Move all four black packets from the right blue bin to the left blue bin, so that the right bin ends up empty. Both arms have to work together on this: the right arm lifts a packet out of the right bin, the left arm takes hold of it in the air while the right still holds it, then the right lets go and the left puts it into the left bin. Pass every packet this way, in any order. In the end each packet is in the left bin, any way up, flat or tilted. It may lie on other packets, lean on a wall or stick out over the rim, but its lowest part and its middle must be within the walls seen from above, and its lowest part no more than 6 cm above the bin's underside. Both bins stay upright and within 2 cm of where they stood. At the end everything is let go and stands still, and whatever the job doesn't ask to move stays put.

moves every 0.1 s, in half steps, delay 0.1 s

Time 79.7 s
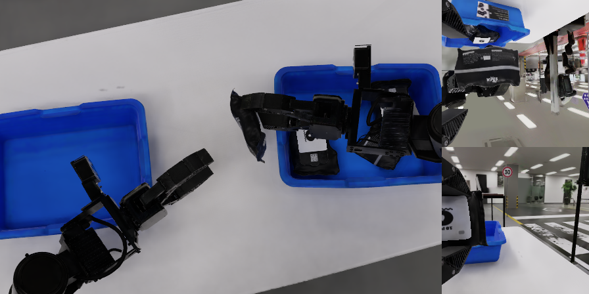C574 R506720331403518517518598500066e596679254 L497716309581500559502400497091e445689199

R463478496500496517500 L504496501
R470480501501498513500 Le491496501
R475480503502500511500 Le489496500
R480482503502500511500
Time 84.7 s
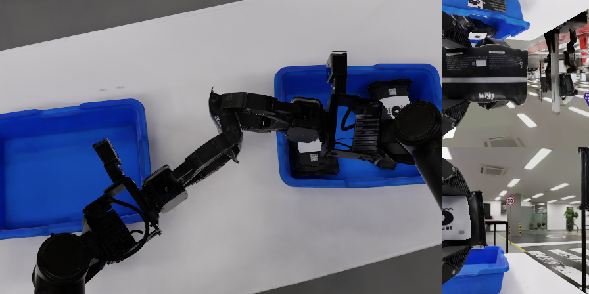C574 R497715329401500515500600500066e591677258 L506716316581499559501400496065e447689206

L502498501500500500504
R498500499500500500527
R499500497500500500527
R519502496501500487521 L478502489497500514500
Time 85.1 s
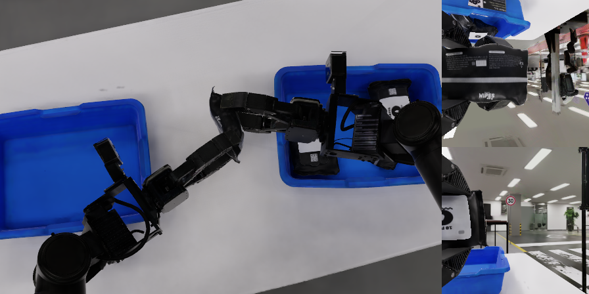C574 R496715328401500514500600500084e592678257 L507715316581498558501400496065e445688205

R543504500503502475508 L455510478495500528500
R558500505507504471500 L434512477495498535500
R558506501508502469500 L433518480493498536500
R557508503506502468500 L430520488494498538500
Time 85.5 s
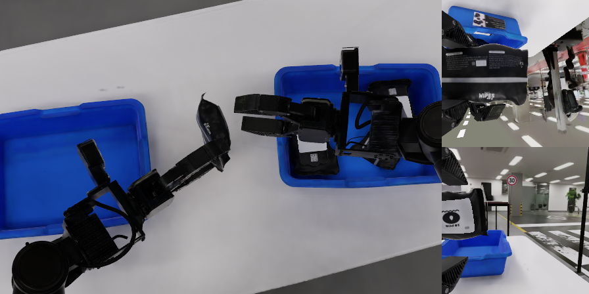C574 R504717327403520514521598503092e599679253 L497718312579520558523403501065e440687201

R555510507505502470500 L429520494494498538500
R552514510507502471500 L429520496492498538500
R553518512508502469500 L428520498494498538500
R551520511506502468500 L427518500494498538500
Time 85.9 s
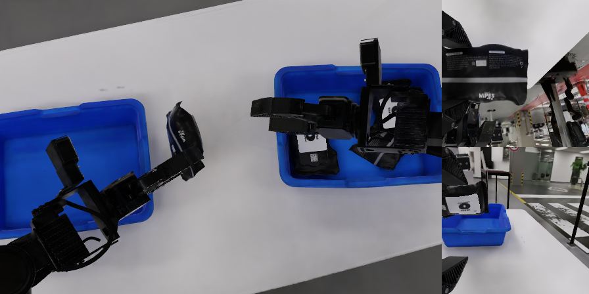C574 R514721327410541516543590506092e604679250 L484723310570544556549413507065e433684199

R551520513506504468500 L428520498494500538500
R549520513506502468500 L427518500494500536500
R551520513506502468500 L427520500494498538500
R551518513508502469500 L431522497494498538500
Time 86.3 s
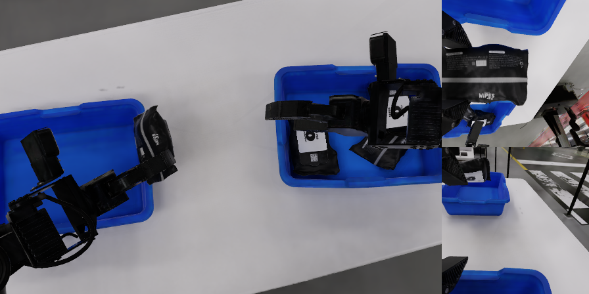C574 R523726329423561518563577508092e608678250 L470728310555564554571430511065e428680200

R546516514508502469500 L431520497494500538500
R551522513505502470500 L428522498492500538500
R553524512506502472500 L430520498493498536500
R554524515507502471500 L430522498495498535500
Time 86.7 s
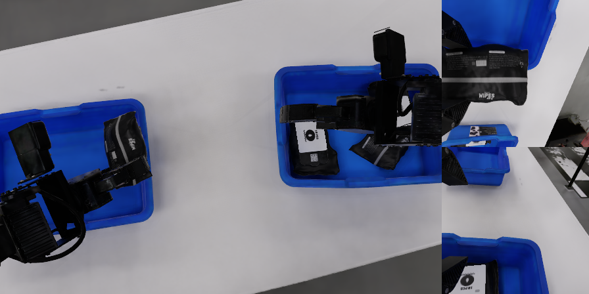C574 R533731330438575522578561511092e610677250 L457732309536579550586452515065e425677202

R551528513506502468500 L431526497493500534500
R539526511506502468500 L437530497493500536500
R530520512506502468500 L445532498494498538500
R515518510506500472500 L467536498493498536500
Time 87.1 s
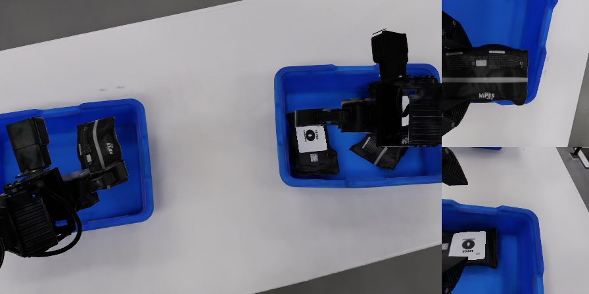C574 R541738331458587525591540512092e610676251 L444739308513588545596477517065e424676205

R505516508506500474500 L485536501493500534500
R502512507505502482500 L495550502495500528500
R498506506503500493500 L497558501496500522500
R504502506 L499542497496500511500
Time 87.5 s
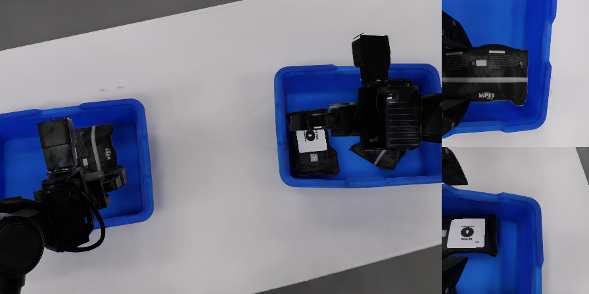C574 R541741331469591527595528513092e607677252 L443748308494591542599498517065e427678207

R505500508501502496500 L496534499
R508502507 L490534503
R504504506501502496500 L494536498
R506504507 L495530496
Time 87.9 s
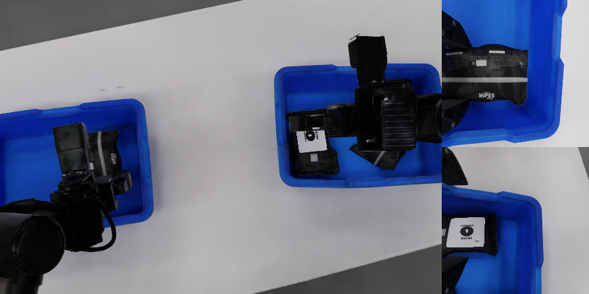C574 R542742331471592527596526513092e606677252 L443755308494591542599499517065e429679208

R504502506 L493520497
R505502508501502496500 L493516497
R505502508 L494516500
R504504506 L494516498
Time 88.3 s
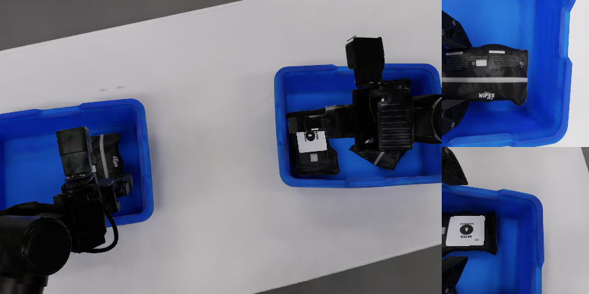C574 R541743331473592527596524514092e606677252 L443758308494591541599499517065e430679208

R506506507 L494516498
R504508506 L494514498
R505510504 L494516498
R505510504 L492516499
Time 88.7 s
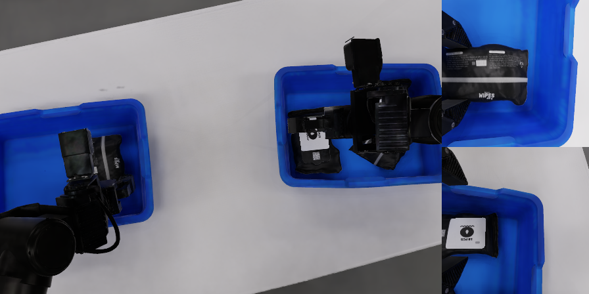C574 R541744332473592527596524514092e605677253 L443760308494591541599499517065e430679208

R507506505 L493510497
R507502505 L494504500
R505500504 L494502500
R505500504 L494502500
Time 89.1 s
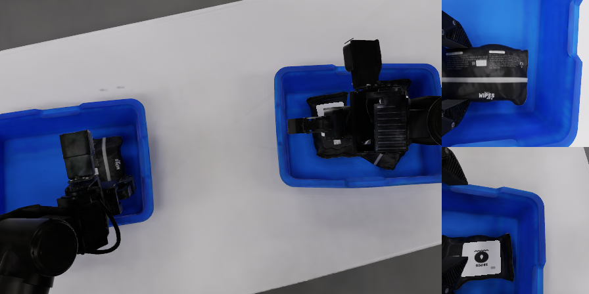C574 R541745332473592527596524514092e605677252 L443762308494591541599499517065e431679208

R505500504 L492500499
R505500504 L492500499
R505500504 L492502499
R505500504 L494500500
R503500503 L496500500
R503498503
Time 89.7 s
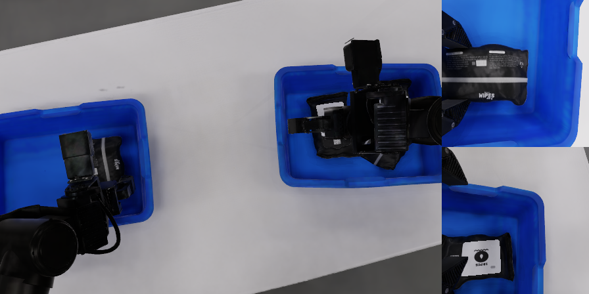C574 R542745332473592527596524513092e605677252 L443762308493591541599500517065e431680208

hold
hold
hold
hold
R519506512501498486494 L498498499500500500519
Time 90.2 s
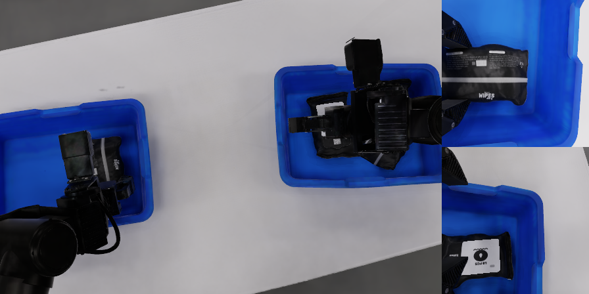C574 R542745332473592528596524513092e605677254 L442762308493591541599500517065e431679208

R537512525504498474494 L500498500500500500519
R540516530503496469491 L500480500500500500514
R540520530503496469494 L502462501500500500505
R525528523502496477500 L500442500
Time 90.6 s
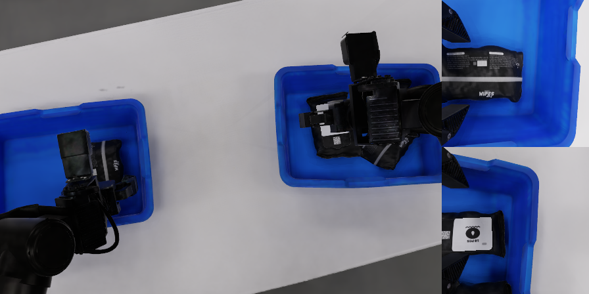C574 R552749338493595530599502515084e602675257 L442758307492591541598500518083e430679208

R512536513501496486500 L499432497
R503528503498498493500 L498450499
R496524499 L492452493503500499508
R494526500 L488440482504502500508
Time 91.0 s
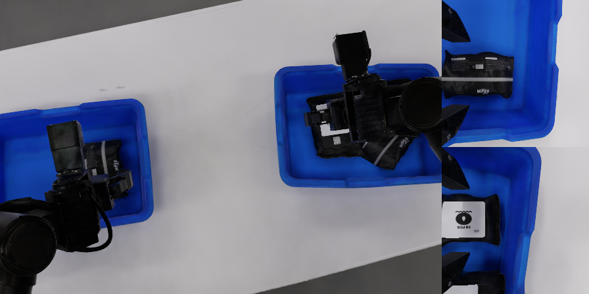C574 R554755340499595530599496516083e600673260 L442747306493591541598500518084e428678206

R495524496 L486450486504502501507
R495518496 L488458482504502501500
R496514499 L487458478
R494512498 L481460478504502501500
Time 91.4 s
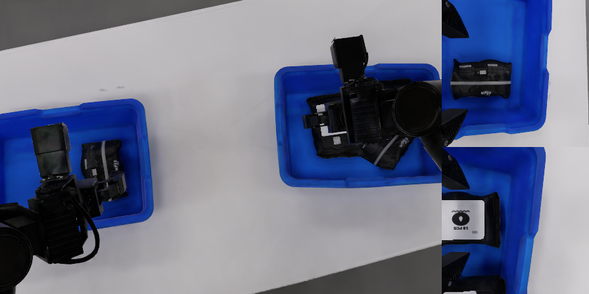C574 R554759340499595530599496516083e599673260 L438736303493590544599500517091e424676203

R494508498 L491476486e475484482
R494506498 L494482487e476482484
R496508499 L494482487502502501500
R496508499 L493480491
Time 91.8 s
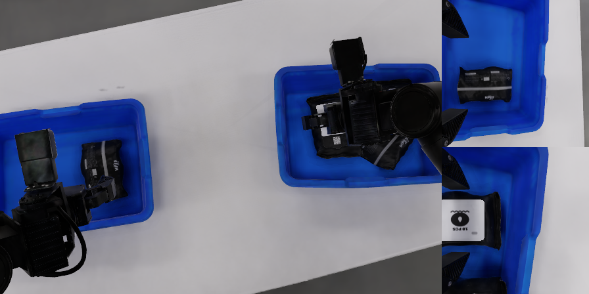C574 R554760340499595530599496516083e598674260 L436731301492589546599500516091e420673199

R494506498 L497486490
R494506498 L500494496
R494510498
R494512498
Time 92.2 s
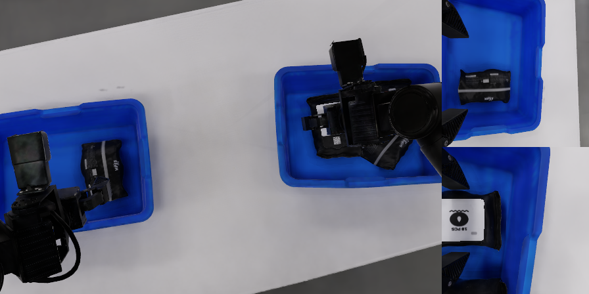C574 R554761340499595530599496516083e598674260 L435729300493588546599500516091e419672198

R494512498
R494512498 Le491492496
R494512498 Le491492496
R494508498500500500494
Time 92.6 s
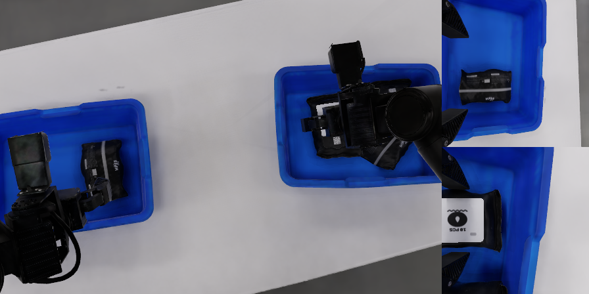C574 R554764340499595530599496516083e597674260 L435730299493589546599500516091e418671198

R494504498500500500494
R496502499500498500488
R497502497500498500488
R497502497500500500488
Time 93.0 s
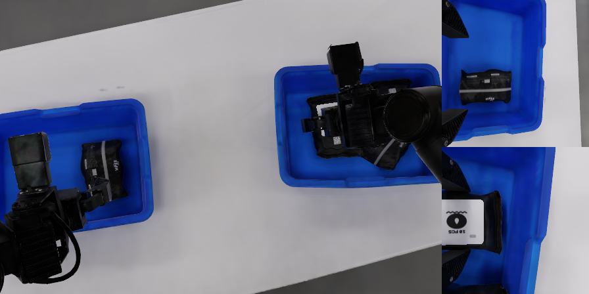C574 R554764340499595530599496516072e597674261 L435730299493589546599500516091e418671198

R498502499500500500488
R499502497500500500488
R499502497500500500488
R499504497500500500488
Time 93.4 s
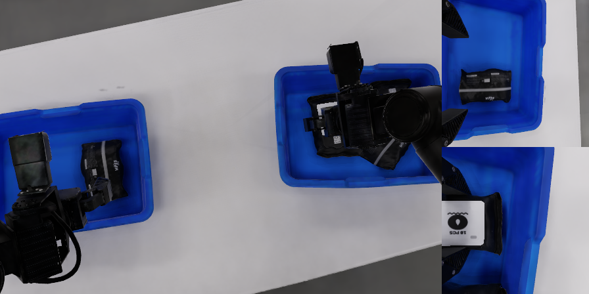C574 R554764340499595530599496516065e597674260 L435730299493589546599500516091e418671198

R499504497500500500488
R499502497500500500494
R501502498500500500494
R501502498500500500494
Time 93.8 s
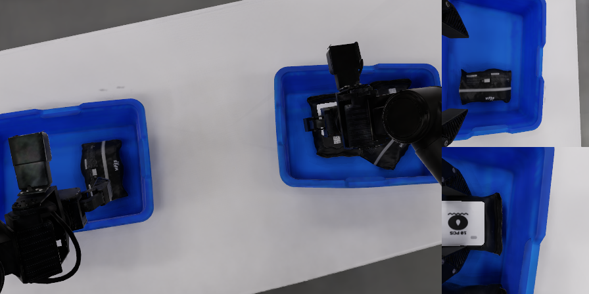C574 R553764340499595531599496515064e597674260 L435730299493589546599500516091e418671197

R501472498500498500504 L523494502504500484500
R501442498 L545490507505500470500
R500420511501502509500 L545490505505498465500
R499418513500502517500 L546492507503498465500
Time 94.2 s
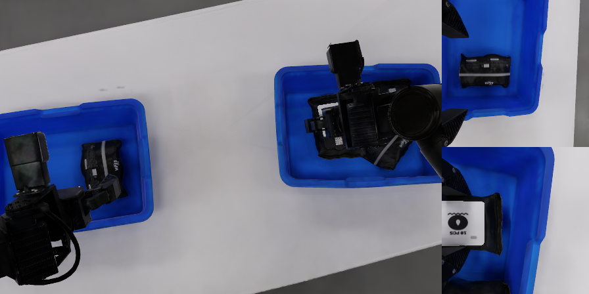C574 R552756338497596529599498517064e600674260 L443727301509587549597482515091e418671196

R506446511502502511500 L529498503501500477500
R506450511501502520500 L532496506503500475500
R499442504495500535500 L546492507504500467500
R504436512496502537500 L554492506504498461500
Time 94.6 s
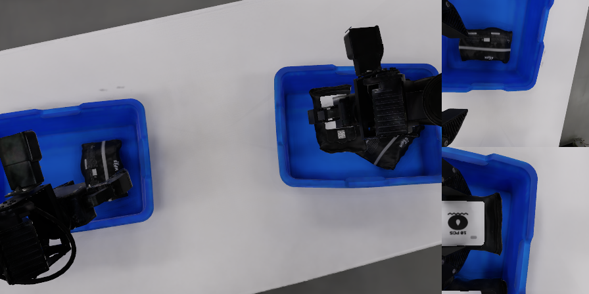C574 R551745338480594526597516517064e605672259 L452725302527581551591461513091e419673195

R496442509496504537500 L553492508504498461500
R478450500496502537500 L554494506503498460500
R473454498496502537500 L553492508503500460500
R457460494496502537500 L551494507504500463500
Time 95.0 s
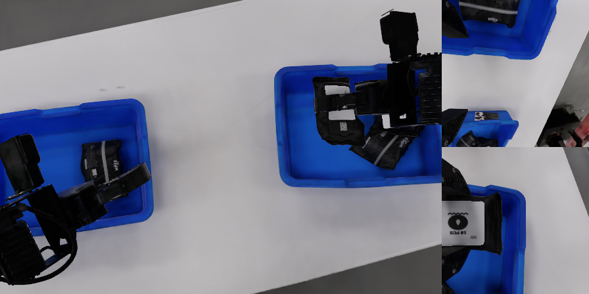C574 R546735337454586522589543515064e611671257 L464722304550568554576436511091e422676194

R450464491494502536500 L553494508504498463500
R442470488494502536500 L554494506504498461500
R440474489496502539500 L553494508504500461500
R440476488496502539500 L551496507502500462500
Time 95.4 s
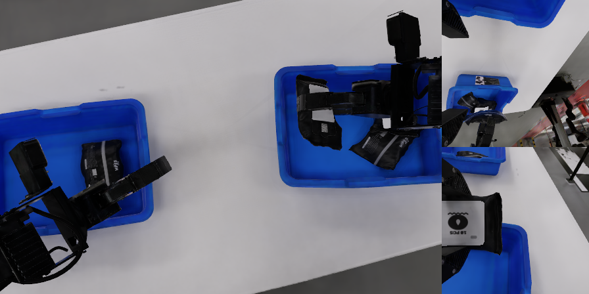C574 R534729334432571519573567512064e611673255 L476719306567548556554416507091e427680194

R444478489494502536500 L555494508502500462500
R442476490494502538500 L557492509504500463500
R442476490494502538500 L555492508504500463500
R442476488494502538500 L549496506503500465500
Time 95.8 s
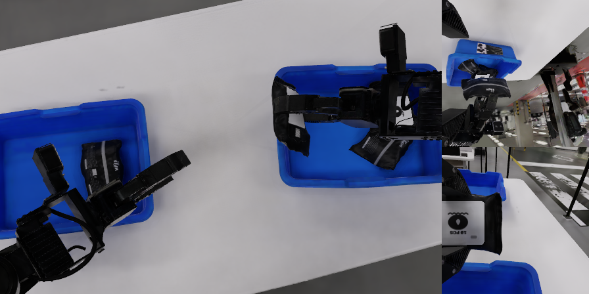C574 R522724331415550517552585508064e608676253 L487716308578526557529404504091e433684196

R440476488494502538500 L545498507502500468500
R439478487494500538500 L530500505501500481500
R442480488495500535500 L518502505499500491500
R465486497496500520500 L507500503
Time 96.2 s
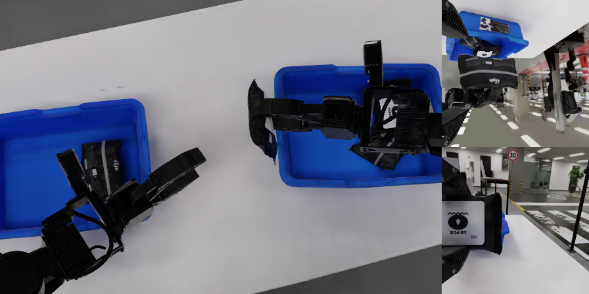C574 R509720327404525515526596504064e603679252 L493715309581513557514401502091e437686198

R470484499497502518500 L508500501500500496500
R470480501498502521500 L508500501500500494500
R467486496499500519500 L508504501
R475488499499500514500 L506504500499500497500
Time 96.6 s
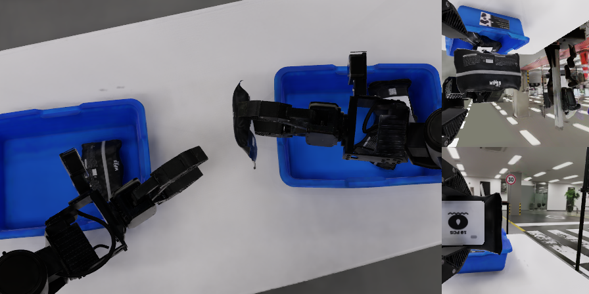C574 R503718326402512515513599501064e599680252 L495715309581510557511401502091e438686199

R484488502501500509500 L504502500
R488490504502500507500 L506502500500500496500
R487488506499502508500 L508500501
R485488505499502508500 L508502501500500496500
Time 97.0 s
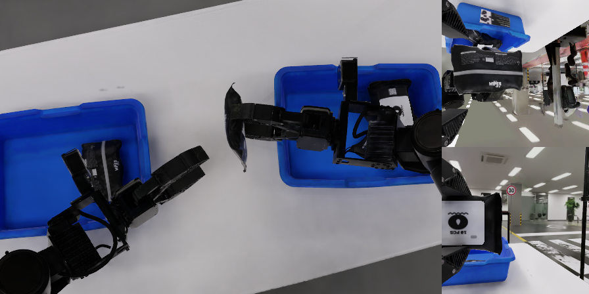C574 R500717325401507515507600500064e596680252 L495715309582508557509400502091e439687199

R486486503501500509500 L506502500
R488488504501500509500 L510504502500500494500
R487488506501502509500 L512500502501500492500
R492492505 L510502502
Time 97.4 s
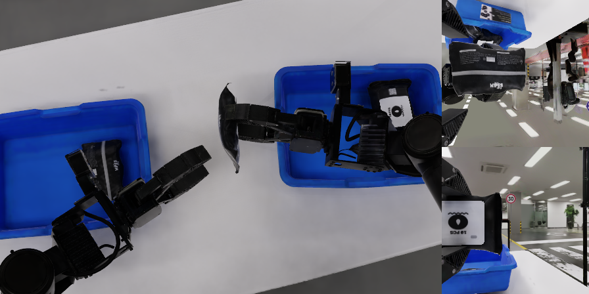C574 R498715325401500515500600499064e594681253 L497714309582504557504400501091e439687200

R498494506 L504504500
R502494505 L502504501
R502494505 L503504499
R502494507 L503504499
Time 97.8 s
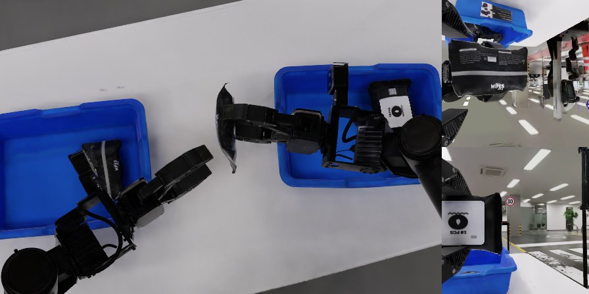C574 R497716324401500515500600499064e594681253 L497714309582504557504400501091e440687200

R502494507
R500494506
R500496504
R501496503
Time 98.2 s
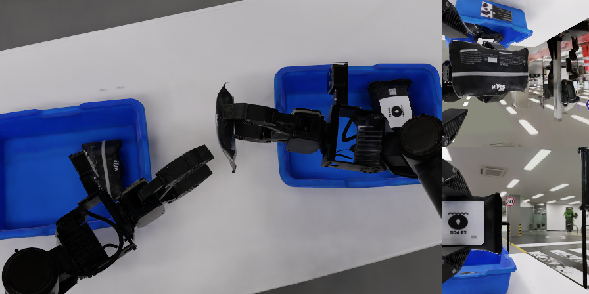C574 R497715325401500516500600500064e594681253 L498714309582504557504400501091e440687200

hold
hold
hold
hold
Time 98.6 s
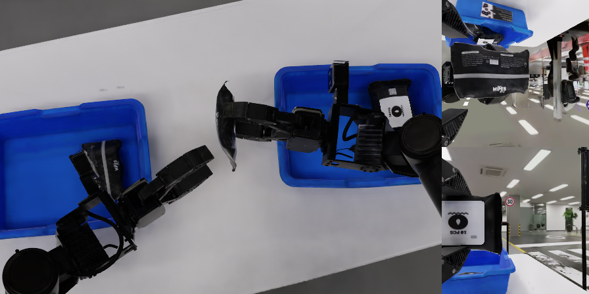C574 R497715325401499516500600500064e594681253 L498714309582504557504400501091e441687201

L513502510
L525502518501502503500
L527498519
L518496515
L513498510
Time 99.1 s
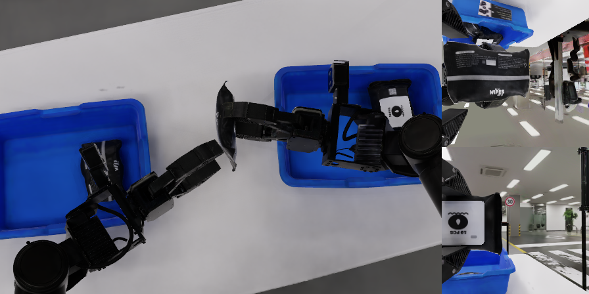C574 R497715325401500516500600500064e594681253 L502715312582505557505400501091e442688203

L512498509
L510498508
L508498507
L508498507
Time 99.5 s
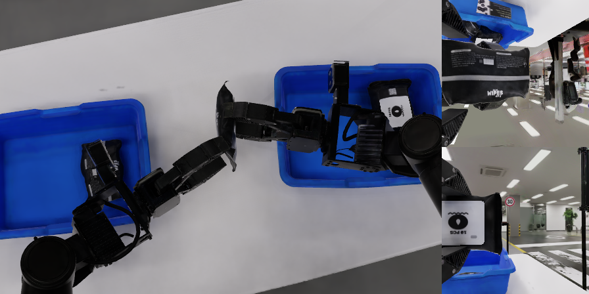C574 R497715325401500516500600500064e594681253 L504715314582505557505400501091e444688204

L510498508
L510498508
L510498508
L508498507
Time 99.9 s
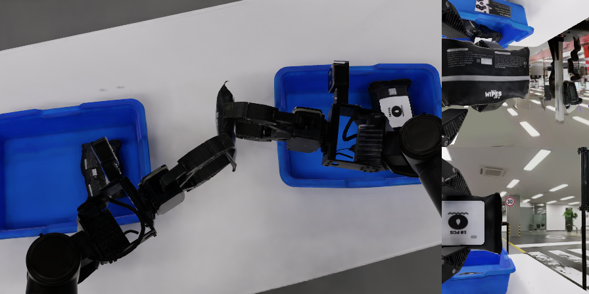C574 R497715325401500516500600500064e594681253 L506715315582505557505400501091e445688205

L507498505500500500494
L503498503500500500494
L501496503500500500488
L499496502500500500488e491496501
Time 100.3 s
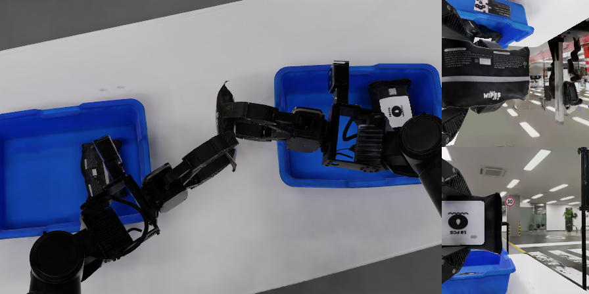C574 R497715325401500516500600500064e594681253 L507716315582505557505400502085e445688206

L499494502502500501488e491496501
L498498499502500501488
L500498500500500500488
L500500500500500500488
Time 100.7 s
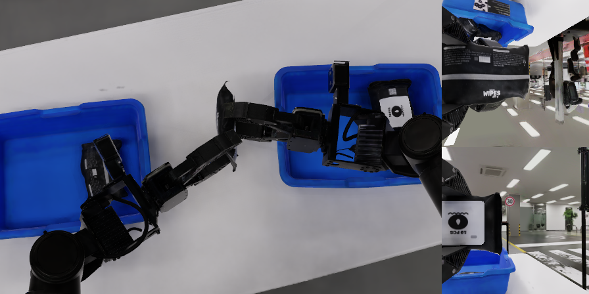C574 R498715325401500516500600500064e594681253 L507715316582505557505400501070e445688206

L500500500500500500488
L500500500500500500488
L500502500500500500488
L502502501500500500488
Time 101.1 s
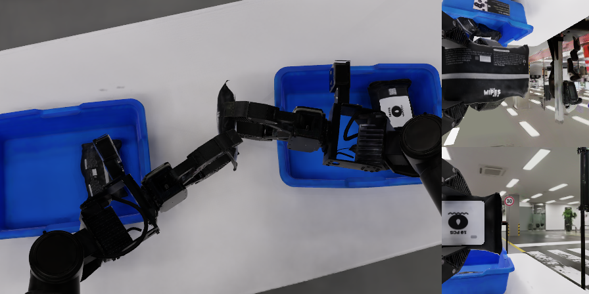C574 R498715325401500516500600500064e594681253 L506715316582505557505400501064e444688206

L502502501500500500494
R499500497500498500529 L500502500500500500494
R499500497500498500529 L500502500500500500494
R522502498501500487522 L476500489498500512504
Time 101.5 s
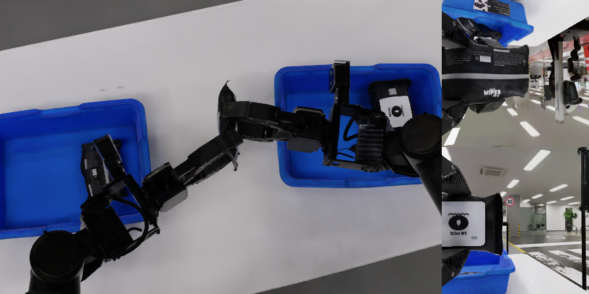C574 R497714325401499515499600500084e595681252 L507716315582505557505400501064e443687205

R548506499503504475509 L455498478496500520500
R570506502505506470500 L437498475499500525500
R575512501504506467500 L433506478498502527500
R573512511504506467500 L429508485498502527500
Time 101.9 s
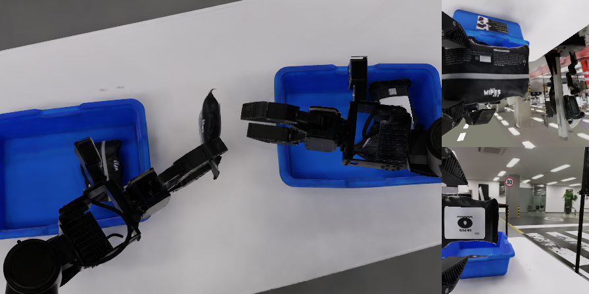C574 R508716324403519518520598502092e602681248 L496717311580522556523403504064e437686201

R569514516504504467500 L428510491498500527500
R567516522506504468500 L429508494498500527500
R568516524506506468500 L431508495496500526500
R568518524504506467500 L429506496496500526500
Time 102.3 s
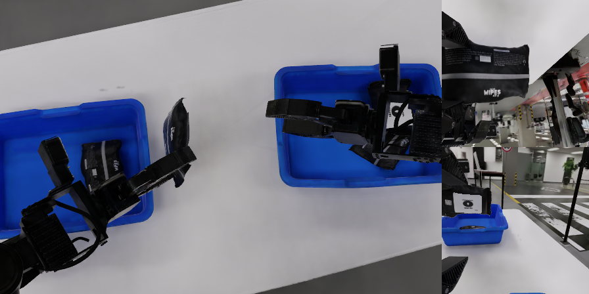C574 R520719327411541521542590504092e610679246 L481721309574539555543410507064e430681200

R567518526504504467500 L431506497498502527500
R566516528506504468500 L431508497498502527500
R566510530506504468500 L429510496498500527500
R565510527506504468500 L429510494498500527500
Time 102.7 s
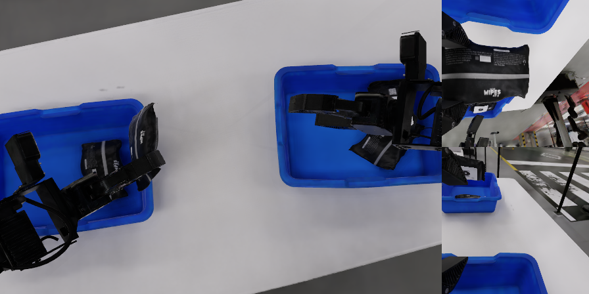C574 R533724332424560524563578504092e614676247 L467724308565555553560420509064e423676200

R565510527507504466500 L429510494498502527500
R565512527506504468500 L431508497497502529500
R563512526506506468500 L431510495495502528500
R566514528505506465500 L434510494496502526500
